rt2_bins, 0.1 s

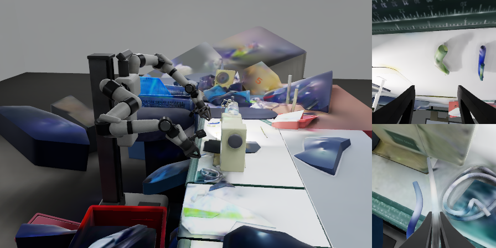R 446 -342 83, 57 36 -73, 40 -91 -14, 9. L 471 301 58, 56 -17 -81, 17 98 -9, 48. Camera 548 -1809 788, -11 93 -34, 99 11 0

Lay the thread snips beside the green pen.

0 125 151 126 128 130 133 255 117 141 136 128 127 128 7
